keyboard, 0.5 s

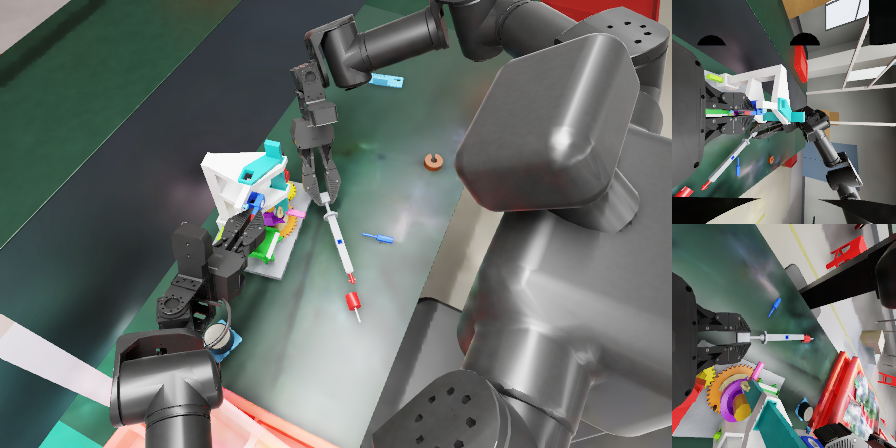R -25 827 574, 17 81 -56, -96 0 -29, 20. L -147 704 442, 25 35 90, 96 1 -28, 8. Camera 886, 0 85 52, 100 0 0

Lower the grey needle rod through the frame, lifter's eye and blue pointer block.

R> r19 s1 i2 q2 j2 x20 L> d1 w3 x8
